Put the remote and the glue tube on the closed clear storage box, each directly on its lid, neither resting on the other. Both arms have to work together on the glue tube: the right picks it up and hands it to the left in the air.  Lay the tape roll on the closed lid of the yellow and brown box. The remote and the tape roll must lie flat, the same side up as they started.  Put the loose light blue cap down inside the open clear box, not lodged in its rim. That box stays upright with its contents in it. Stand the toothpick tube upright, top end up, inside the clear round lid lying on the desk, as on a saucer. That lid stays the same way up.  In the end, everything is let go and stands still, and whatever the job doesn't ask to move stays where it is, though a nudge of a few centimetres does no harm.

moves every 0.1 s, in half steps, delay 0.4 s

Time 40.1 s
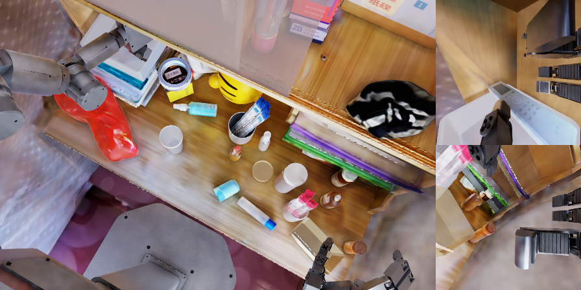C575 R577721243542539582410531531124e534720157 L443717398440554559559480578069e403631311

L538462365507556504500e508462471
L522472377504546501500e507472475
L511482403499534502500e505480481
L504490443498520501500e503486488
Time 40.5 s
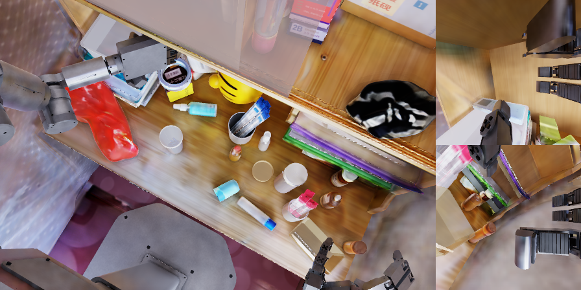C575 R577721243542539582410531531124e534720157 L456704375469537588588474541069e405622306

L502494480500506500500e501494496
hold
hold
hold
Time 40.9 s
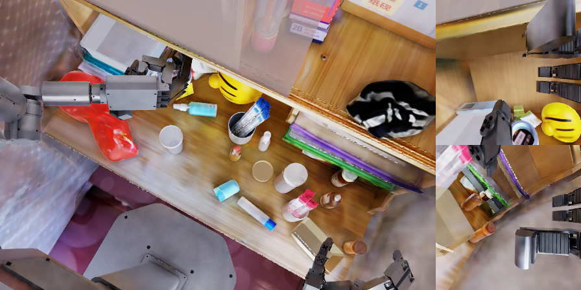C575 R577721243542539582410531531124e534720157 L461699350499535594596476510069e407616301

hold
R499500502e500500500
R500502506496498499500e498500499
R503502513492498500500e499500496
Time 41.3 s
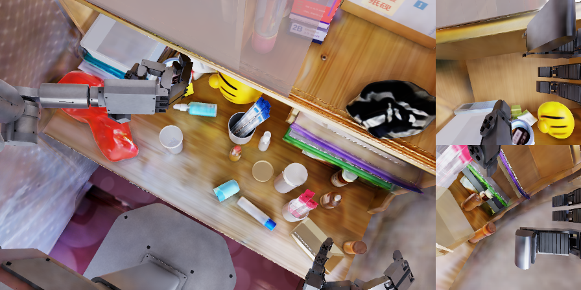C575 R577721243542539582410531531124e534720157 L461699350499535594596475510069e407616301

R503504518490496499500e497500495
R504506522486496498500e496500493
R505506526482496499500e494498490
R504506530480492498500e495498488
R504508530478492496500e496498486
R506508531475492493500e493498488
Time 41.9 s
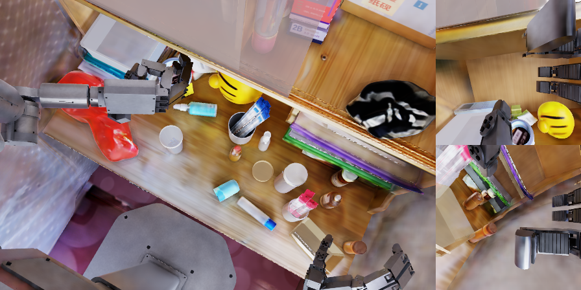C575 R577723246540544580409533527124e534720157 L461699350499535594596475510069e407616301

R506510531473490492500e492498485
R506512531471490492500e492496485
R506512529467490491500e490496485
R505512526468490489500e490496483
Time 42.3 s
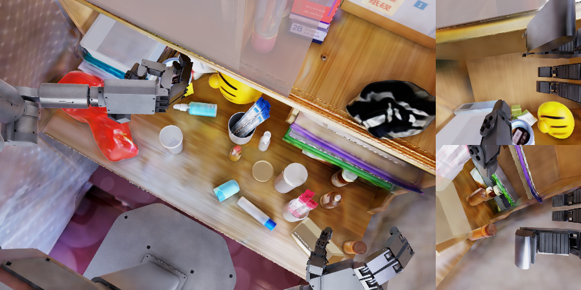C575 R579724254537557573409540515124e533719154 L461699350499535594596475510069e407616301

R504512524466488486500e490496485
R505514520465488486500e490496483
R506514514465488486500e490494483
R506516510465488484500e488494482
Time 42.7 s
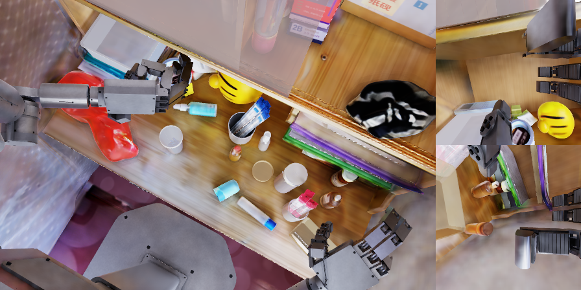C575 R580727260537571560412548498124e531718150 L461699350499535594596475510069e407616301

R505516504464488481500e488494482
R504518499464486481500e488494482
R505518495464486480500e488494482
R507518490464488480500e490494483
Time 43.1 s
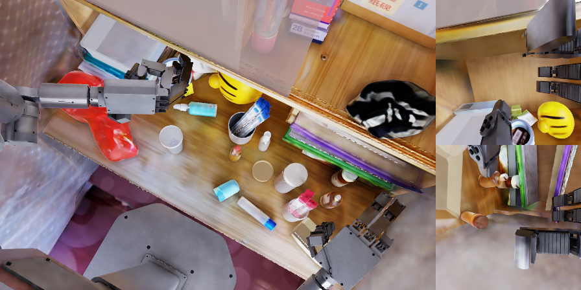C575 R582729263541579545419554479124e529717146 L461699350499535594596475510069e407616301

R506518485466488480500e490492483
R505518481466486480500e488492482
R506518477466486480500e488492482
R507516475468488481500e490492485
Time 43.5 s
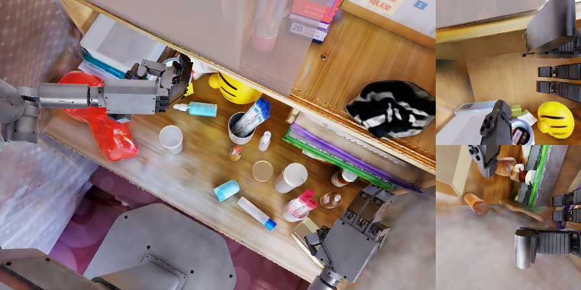C575 R583733262551582526431557456124e526716143 L461699350499535594596475510069e407616301

R506516473470488481500e492492485
R504516472473488486500e491492487
R504514470475490485500e491494489
R504512472477490485500e493494490
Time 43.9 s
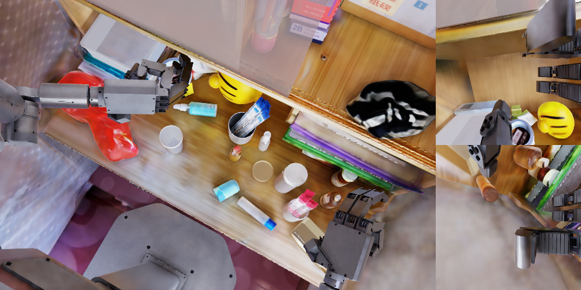C575 R585737257564576509447552433124e524714139 L461699350499535594596475510069e407616301

R503512476480492490500e494496492
R504508478484494491500e495496495
R503506482486494492500e495496495
R501506488491496495500e497498497
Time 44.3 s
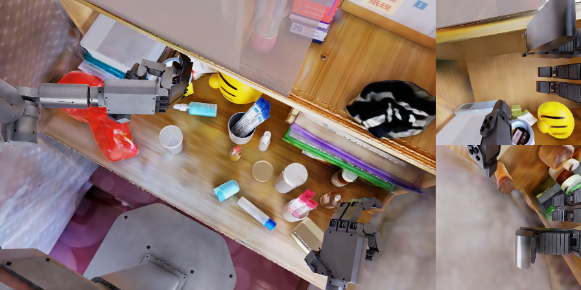C575 R586740252571570501457544421124e523713136 L461699350499535594596475510069e407616301

R500502494495498496500e499498498
Re500500500
hold
hold
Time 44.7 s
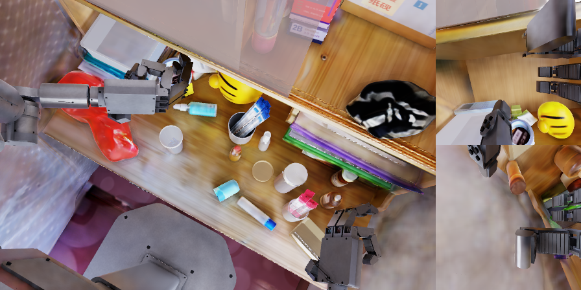C575 R587741247575565496464537415124e522712135 L461699350499535594596475510069e407616301

hold
hold
R503512503494498507460
R507522506486498513460
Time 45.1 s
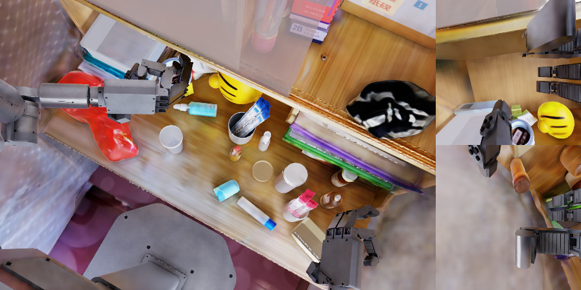C575 R588741246577564495464536414124e521712135 L461699350499535594596475510069e407616301

R507514506492500508483
R505512505492500506479
R505516505489498509508
R505514505491498510500
R507512506492498508500
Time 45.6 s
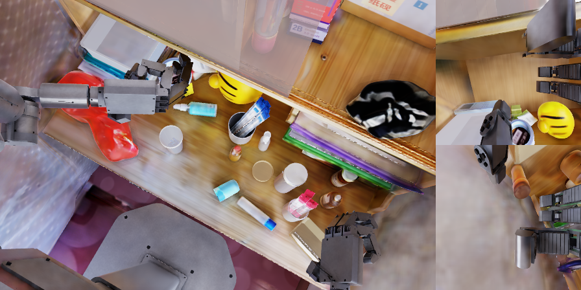C575 R587744247572568492464529411068e521714138 L461699350499535594596475510069e407616301

R505514504492498508500
R505512504492500506500
R503510503495500505500
R503510503495498505500
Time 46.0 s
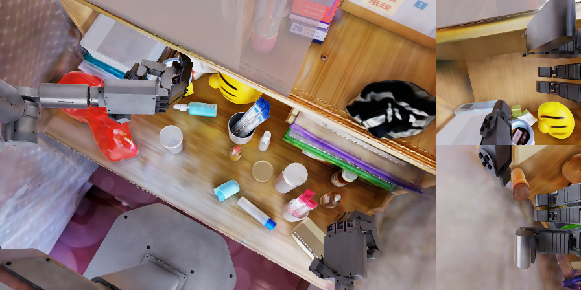C575 R588747248568573489462521410059e523715143 L461699350499535594596475510069e407616301

R503510503495498505500
R503508503495500505500
R501508502496500505500
R501508502497500503500
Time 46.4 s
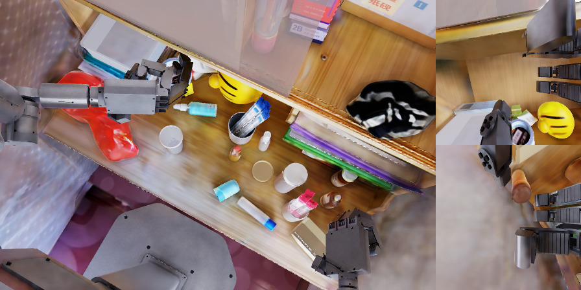C575 R589750249565575485462514408059e525716147 L461699350499535594596475510069e407616301

R504508501497500503500
R501504502
R502504501
R500506500498500499500
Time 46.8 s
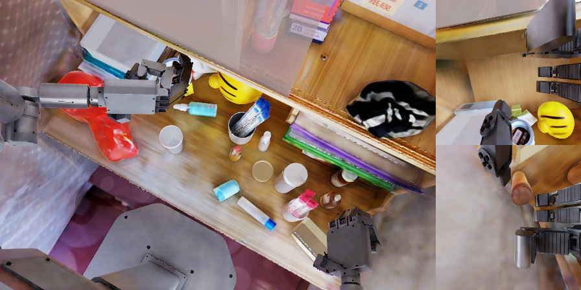C575 R590752249562577482462509408059e528717149 L461699350499535594596475510069e407616301

R500504500
R500504500
R500506500
R499504502
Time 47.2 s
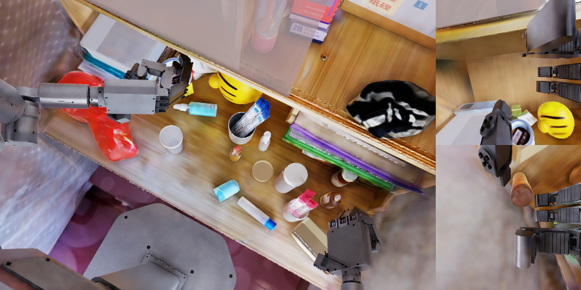C575 R590753250561577482462508408059e529717150 L461699350499535594596475510069e407616301

R500504500499500502500
R502504501e511500497
R500504500
R500504500
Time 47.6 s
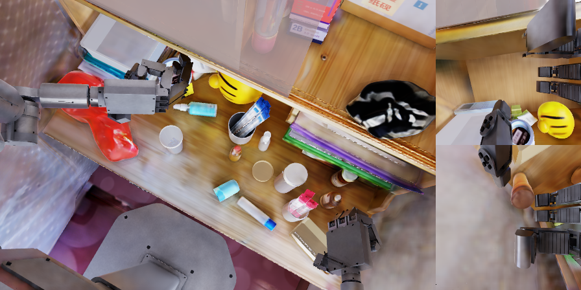C575 R590754249561577481462507408059e529717150 L461699350499535594596475510069e407616301

R500506500
R502504501
hold
hold
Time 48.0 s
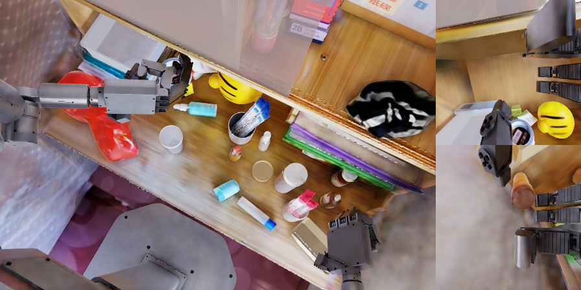C575 R590755249560577481462506408059e530717149 L461699350499535594596475510069e407616301

hold
hold
R500500500499500502460
R500500500499500502460
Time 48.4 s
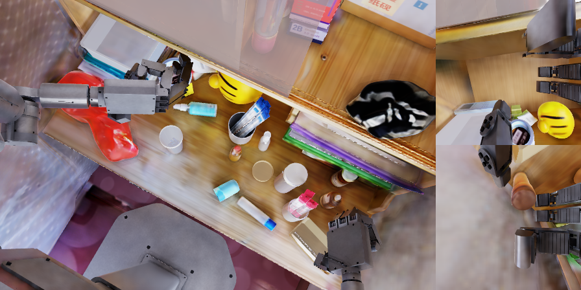C575 R591756249560577480462506408059e530717149 L461699350499535594596475510069e407616301

R500500500500498500507
R500500500500500500506
R500500500500500500506
R500500500500500500506
R500500500500500500505
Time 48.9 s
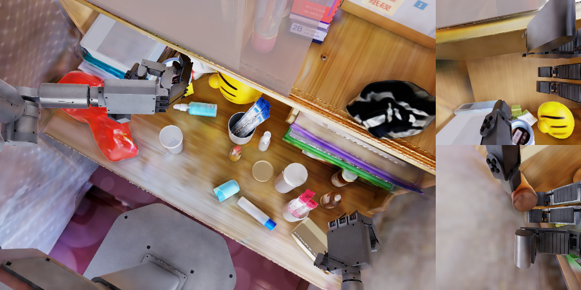C575 R590756250560578481462506408024e530717149 L461699350499535594596475510069e407616301

R500500500500500500505
R500502500500500500506
R501476513504496493506e499500502
R505414541517488476505e498502508
R507348562530480459505e499504512
R502312561536480452506e498504516
R496324545535486458506e498504514
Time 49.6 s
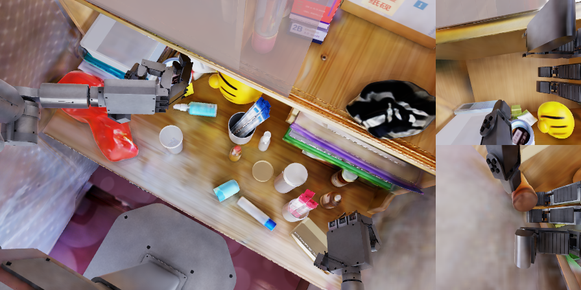C575 R590756250560577481463506407024e531717149 L461699350499535594596475510069e407616301

R496382522524492474505e499502510
R498456506509496490505e499500504
R499494502501500498505
R500500500500500500505
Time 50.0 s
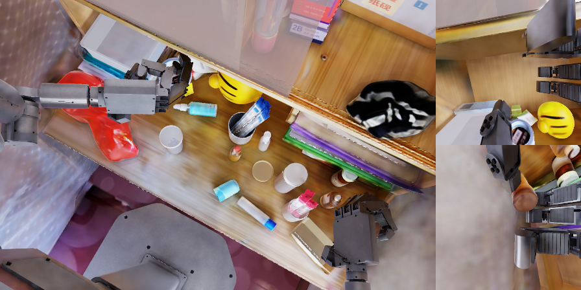C575 R591718262585552508484539409024e530718152 L461699350499535594596475510069e407616301

R500500500500500500506
R500500500500500500506
R500500500500500500505
R500500500500500500505
